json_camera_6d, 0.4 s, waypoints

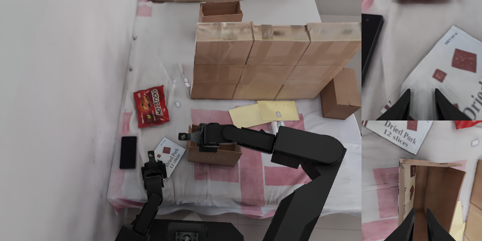R 87 77 1028, -11 18 98, 3 -98 18, 15. L -119 189 1204, -9 -34 94, 99 -13 5, 31. Camera 1188, 0 -43 -90
{"right": {"position": [0.087, 0.077, 1.028], "rotation": [-0.993, -0.049, -0.105, 0.029, -0.983, 0.181], "gripper": 0.015}, "left": {"position": [-0.119, 0.189, 1.204], "rotation": [-0.103, -0.931, -0.351, 0.991, -0.128, 0.047], "gripper": 0.031}}

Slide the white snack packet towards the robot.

{"right": {"position": [0.091, 0.157, 0.996], "rotation": [-0.943, 0.167, -0.287, -0.145, -0.985, -0.097], "gripper": 0.023}, "left": {"position": [-0.092, 0.284, 1.166], "rotation": [-0.002, -0.944, -0.330, 1.000, -0.001, -0.003], "gripper": 0.031}}
